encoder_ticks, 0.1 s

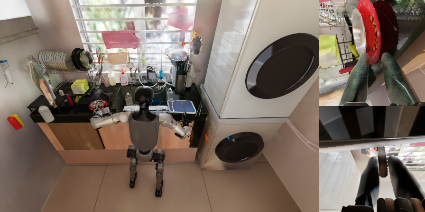R joints -16 -39 54 56 -72 76 -51, 310 -290 12, 93 13 33, -14 99 0, 13. L joints 40 73 21 2 4 9 -4, 234 485 49, 78 46 -43, -38 -21 -90, 18. Camera -713 -182 886, 79 9 -61, 12 -99 0
1867,1602,2665,2685,1234,2910,1473,13,2505,2877,2286,2072,2094,2151,2007,18

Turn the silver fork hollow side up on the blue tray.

1862,1588,2669,2688,1237,2886,1485,0,2505,2877,2286,2072,2094,2151,2007,18
